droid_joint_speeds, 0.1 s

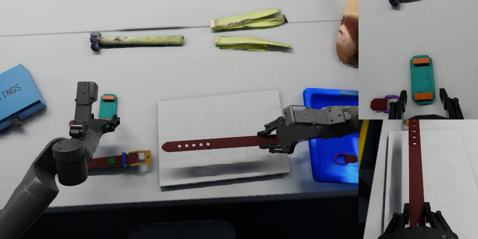R joints 69 60 -89 -72 44 -7 69, 432 -219 98, -2 75 -66, 100 2 -1, 26. L joints -41 45 55 -98 -97 39 50, 533 199 43, 60 -7 -79, -11 -99 1, 59. Camera 279 3 850, 28 -2 -96, -6 -100 0

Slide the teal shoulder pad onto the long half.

[0.01, -0.02, 0.00, 0.05, 0.00, -0.04, 0.03, 0.81, 0.00, 0.00, 0.00, 0.00, 0.00, 0.00, 0.00, 0.17]
